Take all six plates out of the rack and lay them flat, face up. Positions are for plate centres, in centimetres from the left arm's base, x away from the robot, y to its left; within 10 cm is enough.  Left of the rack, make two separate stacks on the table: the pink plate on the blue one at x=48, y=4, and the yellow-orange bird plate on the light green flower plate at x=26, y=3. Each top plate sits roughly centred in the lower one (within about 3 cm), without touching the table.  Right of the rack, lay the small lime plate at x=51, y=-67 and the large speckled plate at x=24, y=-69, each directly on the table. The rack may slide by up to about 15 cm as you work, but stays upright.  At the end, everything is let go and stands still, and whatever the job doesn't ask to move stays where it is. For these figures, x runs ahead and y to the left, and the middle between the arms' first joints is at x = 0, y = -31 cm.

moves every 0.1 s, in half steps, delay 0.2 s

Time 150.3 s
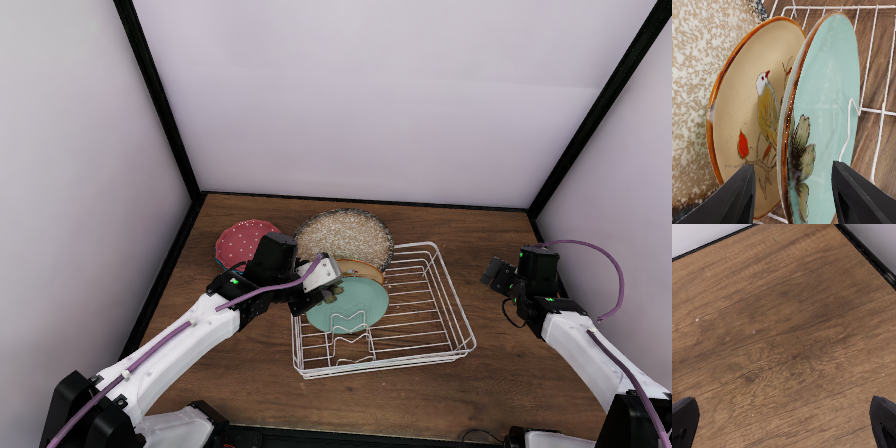C548 R610681370528563572588514454088 L499670354561565545540524412038

L505512520506494502500
L503512518504494502491
L503518518504494504491
L501522516502496504494
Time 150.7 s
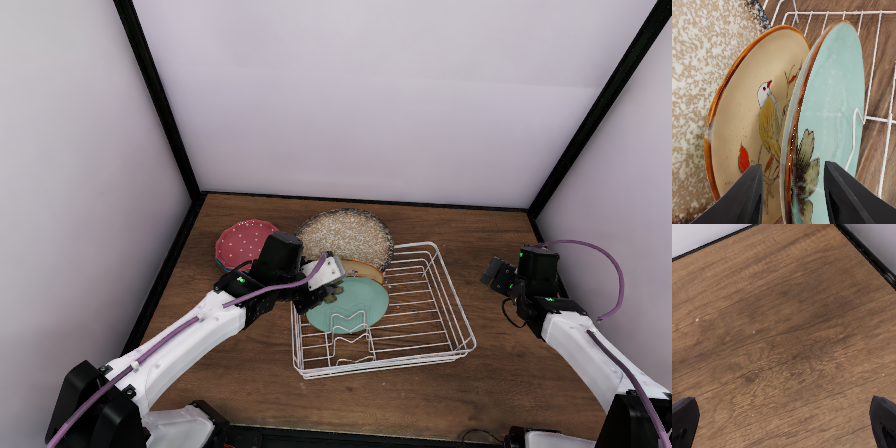C548 R610681370528563572588514454088 L501670356561564546540525412030

L499522512502496504495
L495518510502496504495
L493516508500496504500
L493514508500496504500
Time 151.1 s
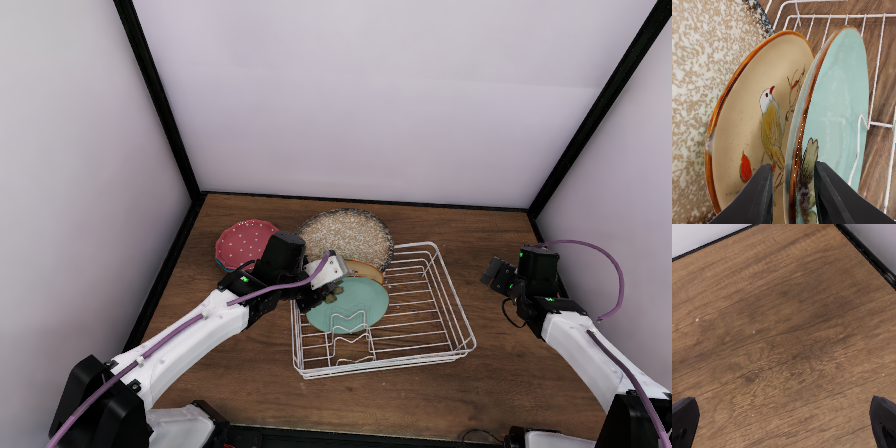C548 R610681370528563572588514454088 L502671357562563547540525412020

L493514508500496504500
L492514506500496504500
L494510504500496504482
L496506504500498504482
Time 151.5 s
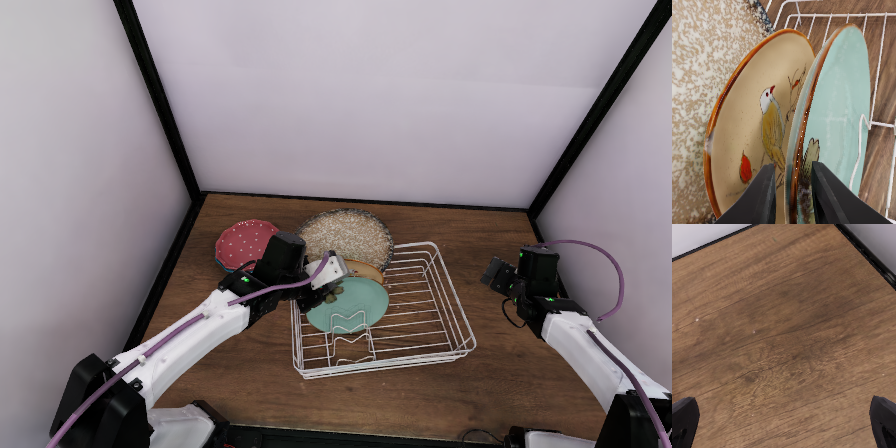C548 R610681370528563572588514454088 L502671358561564547540526412018

L498502502502498502492
L498502502500498500494
L498502502500498500494
L498502502500498500494
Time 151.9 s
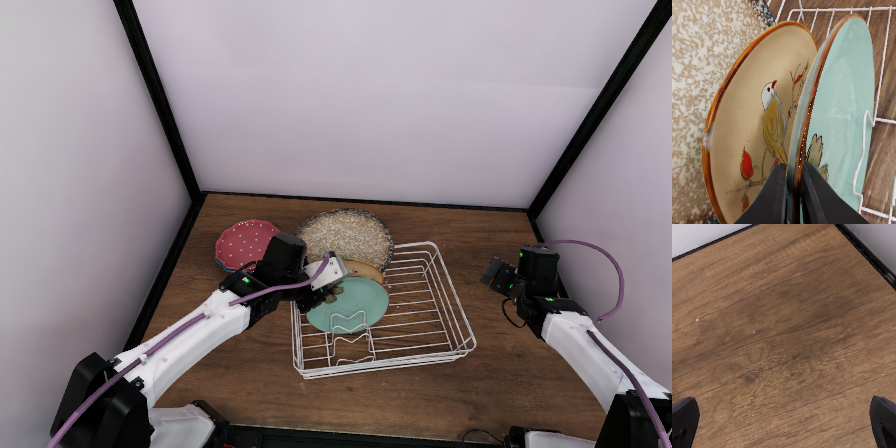C548 R610681370528563572588514454088 L502672358560564548541527413007

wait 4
L499498488508498502494
L503494476518498503494
L502490466526498504494
L504486460530500506494
L504476464530500506494
L502464468528502506494
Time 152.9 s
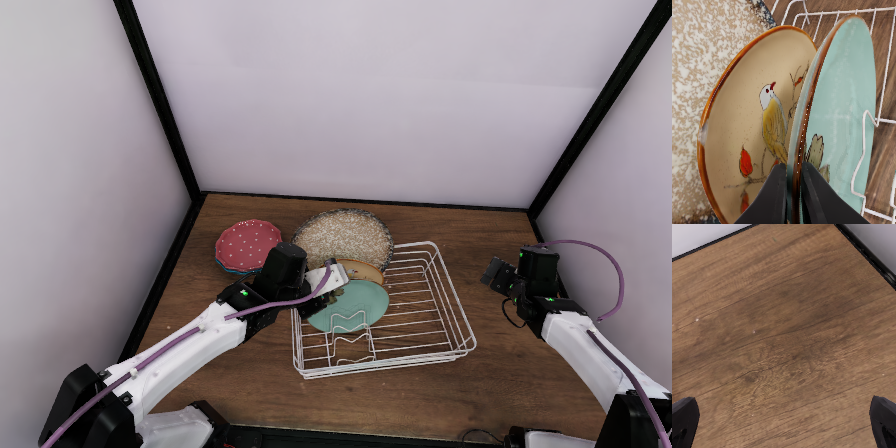C548 R610681370528563572588514454088 L502671355559560554542535416007

L501450482520502505494
L498436496514502503494
L498438502512502499494
L500438502512504499494
